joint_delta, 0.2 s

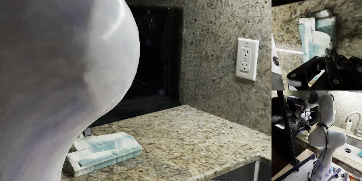R joints 38 39 21 -100 -25 113 78, 336 452 57, -7 -39 -92, 6 92 -39, 9. Camera -74 -308 409, 57 77 -28, 80 -60 0

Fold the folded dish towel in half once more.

R523536481533473501527515
